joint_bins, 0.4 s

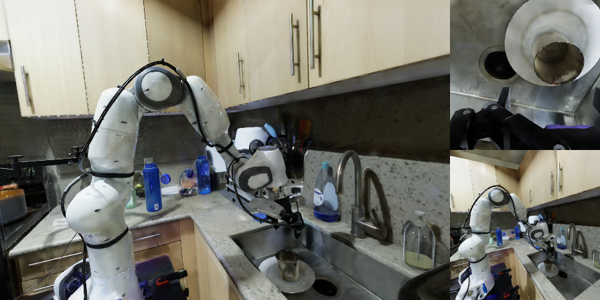R joints -16 14 9 -134 6 162 -26, 578 -71 216, 25 5 -97, -17 99 0, 85. Camera 36 -669 632, 45 89 -11, 89 -46 -6

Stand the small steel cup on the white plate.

done
